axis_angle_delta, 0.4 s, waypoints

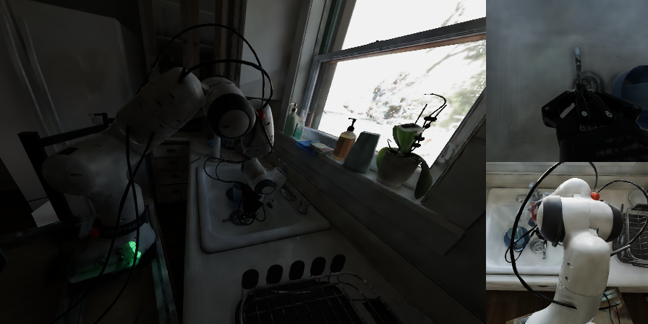R 484 0 -132, -34 28 -90, 32 93 16, 9. Camera 61 -490 498, 56 72 -42, 82 -57 11

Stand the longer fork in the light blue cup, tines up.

position: -3.6 -0.9 8.1; rotation: -0.87 -0.47 0.13 15.3; gripper: 0.0
